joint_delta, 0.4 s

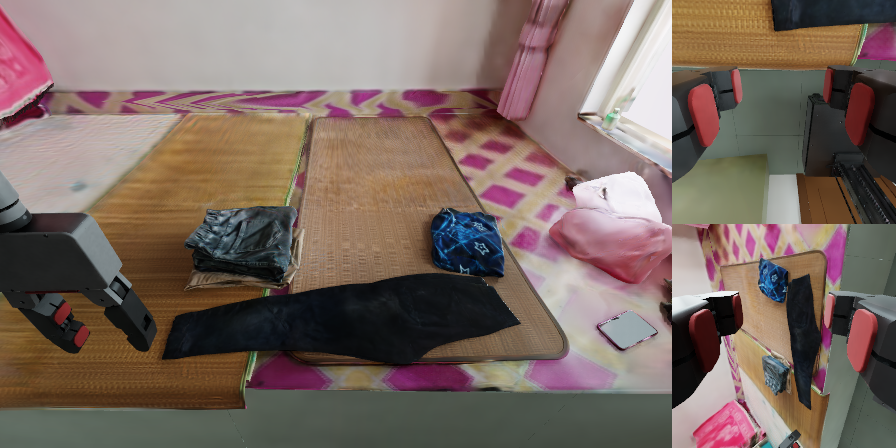R joints 157 30 121 116 143 -112 -47, 258 -494 505, 77 3 -63, -64 2 -77, 106. L joints -149 -61 127 -113 -72 132 -66, 464 426 246, 2 -1 -100, -1 -100 1, 106. Torso joints 513. Base. Head 0 39. Camera 133 0 796, 78 0 -63, 1 -100 0

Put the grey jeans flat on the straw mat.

B517510500
